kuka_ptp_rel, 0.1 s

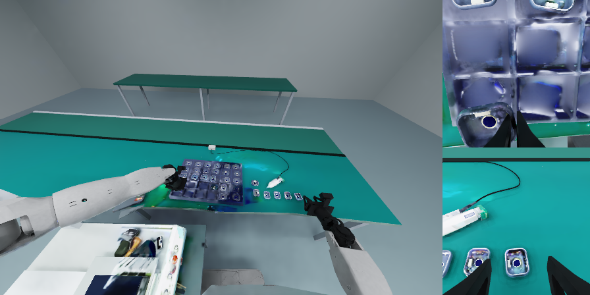R joints 30 -15 -17 114 -20 -22 3, 447 -426 109, 91 -10 -40, -11 -99 1, 50. L joints 63 63 -94 -101 120 41 -43, 524 299 81, 17 -4 -98, -13 -99 2, 5. Torso joints -239. Base. Camera 158 59 777, 72 0 -70, 0 -100 0

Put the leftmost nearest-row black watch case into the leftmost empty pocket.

R: GRIP(51.3)
L: PTP_REL {A1 -0.17, A2 0.00, A3 -0.09, A4 0.12, A5 -0.12, A6 -0.26, A7 -0.08}
L: GRIP(0.0)
